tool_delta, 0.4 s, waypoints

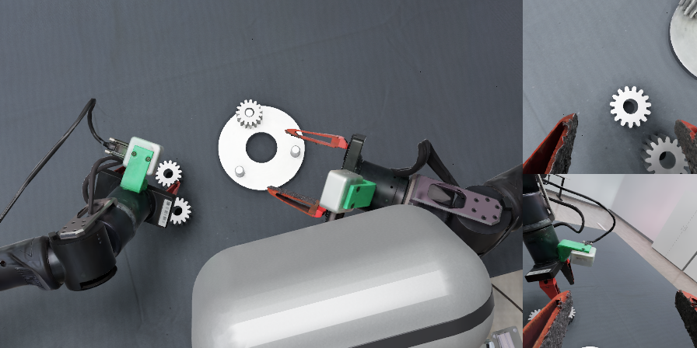R 32 764 155, -94 8 34, 28 -38 88, 65. L -160 939 166, 20 82 54, 94 0 -34, 66. Camera 1018, 0 98 18, 100 0 0

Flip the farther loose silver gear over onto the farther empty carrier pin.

R500500500500500500501 L491511555500500500500
